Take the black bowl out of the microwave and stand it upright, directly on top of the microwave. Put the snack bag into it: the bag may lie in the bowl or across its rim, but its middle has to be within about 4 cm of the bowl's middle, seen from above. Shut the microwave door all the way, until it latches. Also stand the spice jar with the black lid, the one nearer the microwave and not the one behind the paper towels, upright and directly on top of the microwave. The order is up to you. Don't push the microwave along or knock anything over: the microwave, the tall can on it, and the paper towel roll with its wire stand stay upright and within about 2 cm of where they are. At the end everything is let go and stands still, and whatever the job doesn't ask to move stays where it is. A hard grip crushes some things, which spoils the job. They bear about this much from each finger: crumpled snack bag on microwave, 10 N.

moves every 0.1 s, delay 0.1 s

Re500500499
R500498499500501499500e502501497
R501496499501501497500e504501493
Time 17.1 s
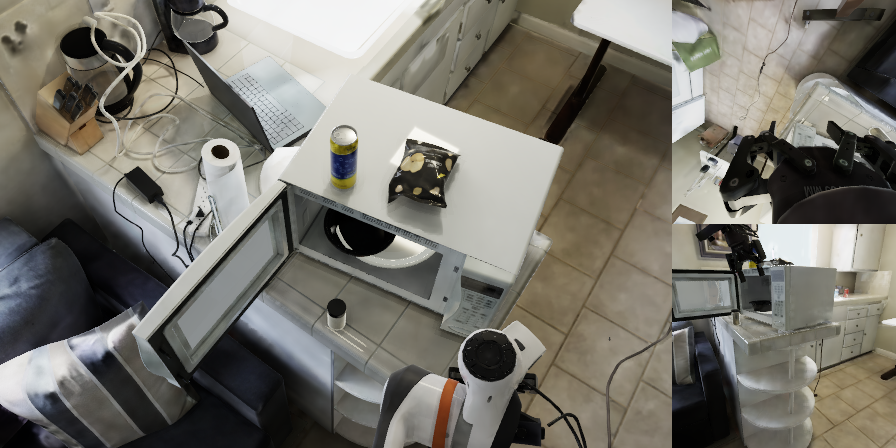C558 R574771332524595518404522516087e505703213

R501494498501503495500e507502489
R502491497502504493500e511503483
R502488497504505492500e514505478
R501487497505505491500e519507473
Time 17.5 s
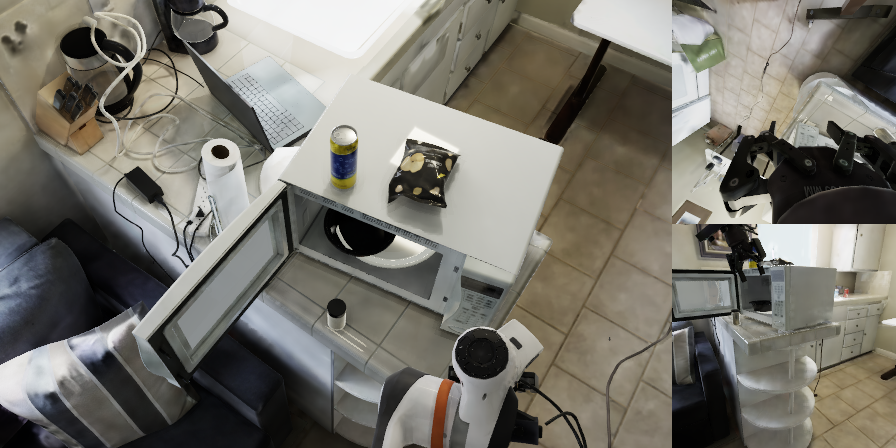C558 R575770333529594518405526518087e507704211

R500488497507505490500e523509470
R499490499508505490500e529511468
R498493502510505490500e536513468
R496496507512504491500e543516469
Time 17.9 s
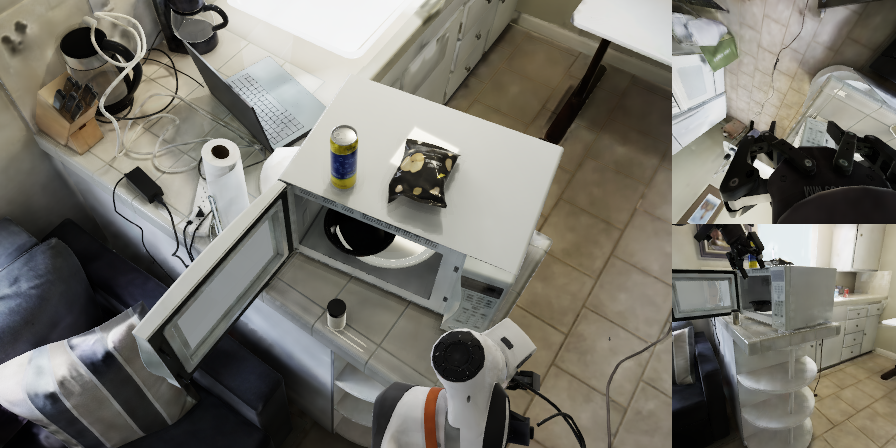C558 R577766333540589520410535524087e513705206

R494500513514503492500e549518472
R490505519516502493500e555521477
R485510525518501495500e561524483
R479516532519499497500e565527490
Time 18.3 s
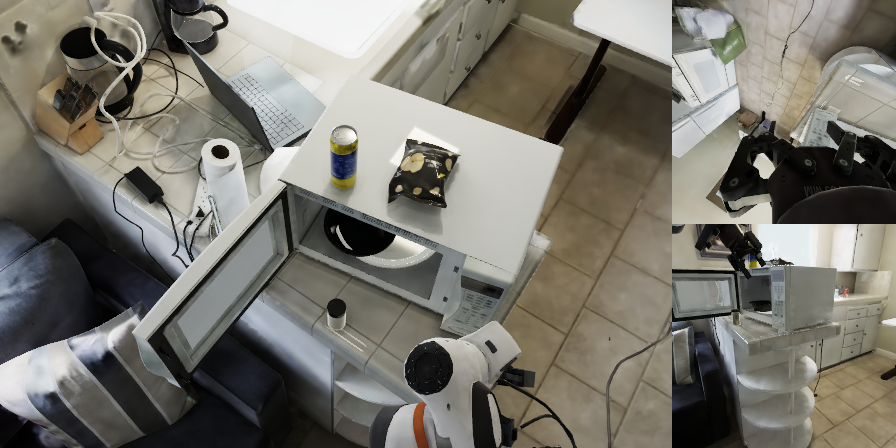C558 R577765338550582528415541533087e526709201

R472522537520497499500e569529498
R464527542520495502500e570532507
R455532546521494504500e571535515
R445537548520492506500e569537524
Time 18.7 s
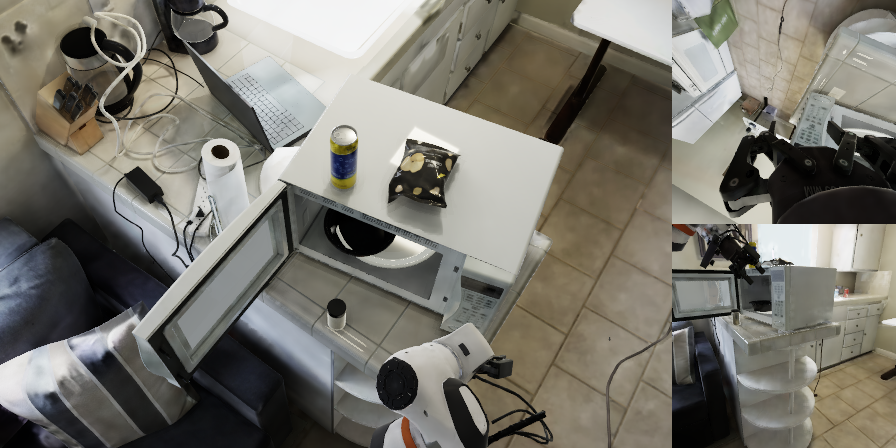C558 R570771349554573542416539539087e543715203

R436541548520490508500e566539532
R427544546519489509500e562541538
R421545542517488511500e556542543
R416546537516487512500e550542547
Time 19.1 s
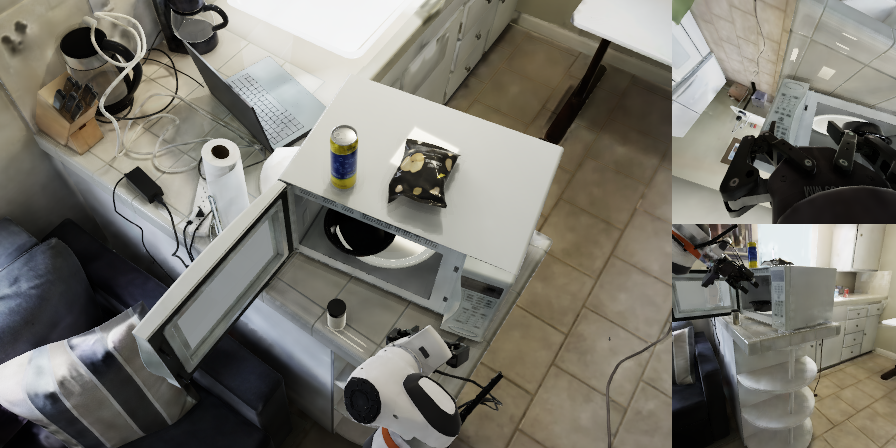C558 R552783363547566559412529538087e559723214

R413545532514487513500e543542549
R413543526513487514500e537541549
R416540519511487514500e531539547
R421536513509488514500e525537543
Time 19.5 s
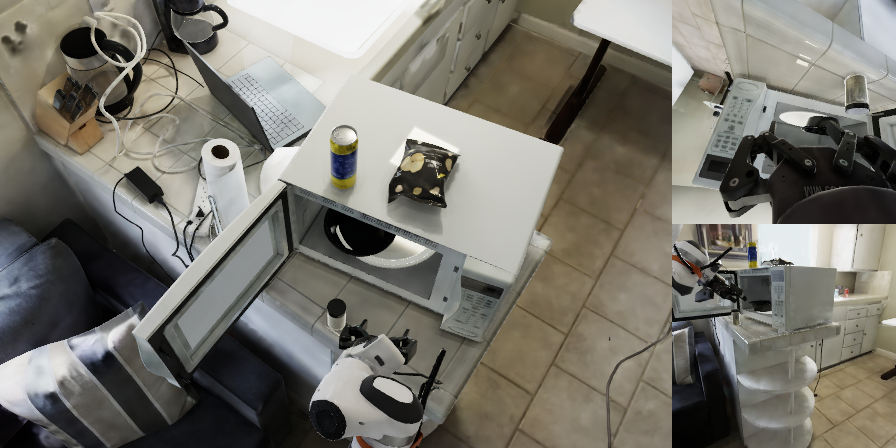C558 R527796372532561573406516529087e569731228

R430532508507489513500e520534538
R440526505506490511500e516530532
R453520503505492509500e512525525
R468513502503495507500e510520517
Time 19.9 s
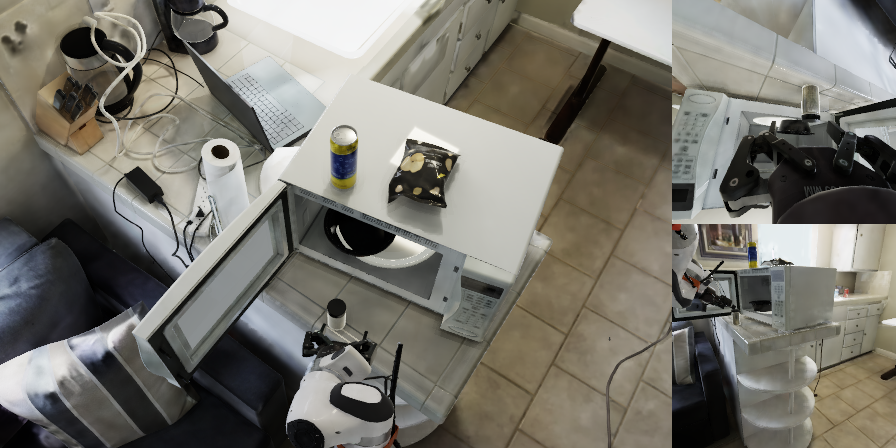C558 R506806374519558579402505520087e573738240

R482507502502497505500e508515509
R492503502502498504500
R497501502502499503500
R498502502
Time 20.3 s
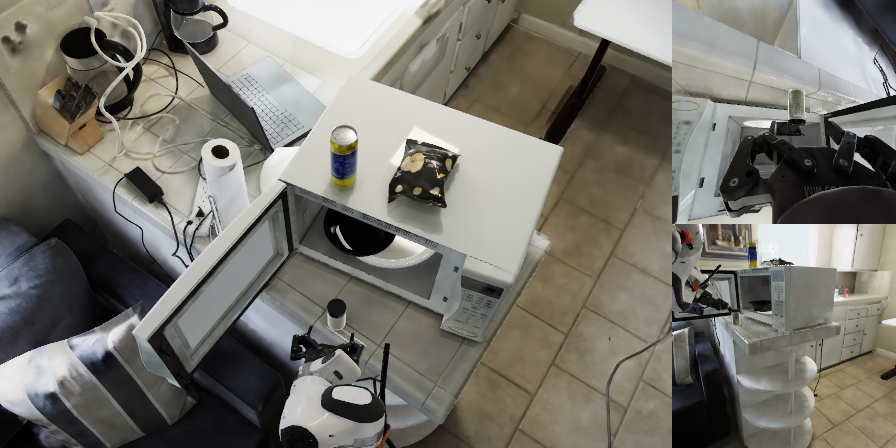C558 R501808374514558580401501517087e574740243

R498502501
R498502501
R498502501
R498501500
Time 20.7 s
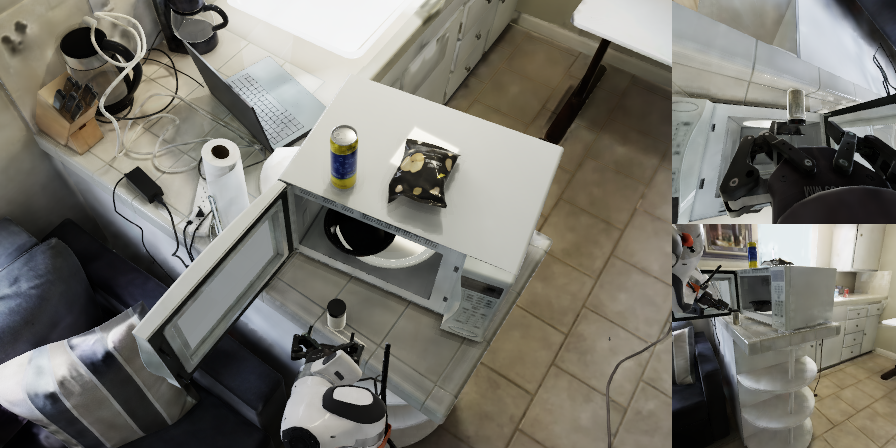C558 R501808374513557581401500516087e574741243

hold
hold
hold
hold
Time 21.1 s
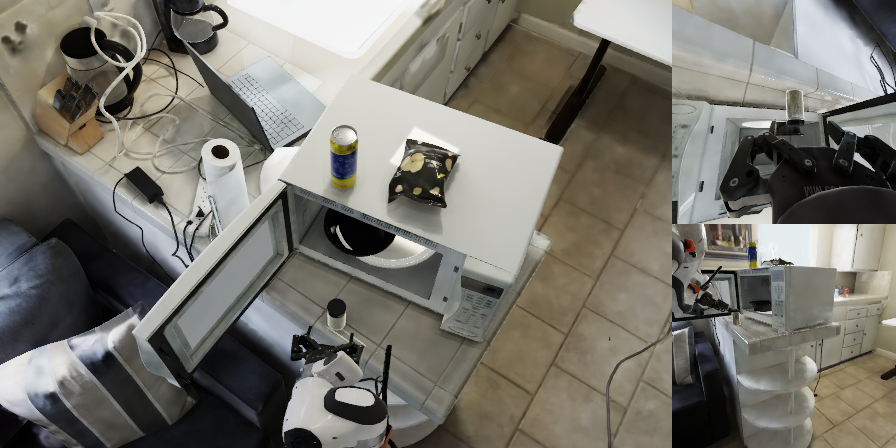C558 R500809374512557581401498516087e575743243

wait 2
R502507512
R503513523
R503512523
R503512528
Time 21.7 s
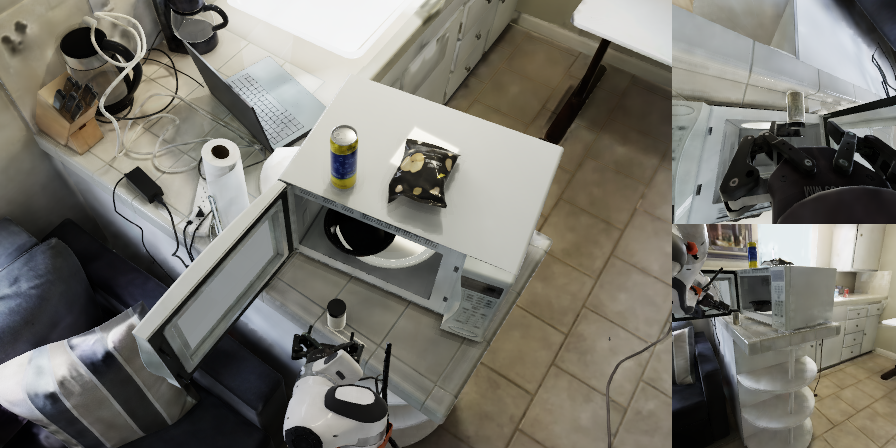C558 R501811376512557581401499516087e575744245

R502510529
R503510529
R503507523
R503505520
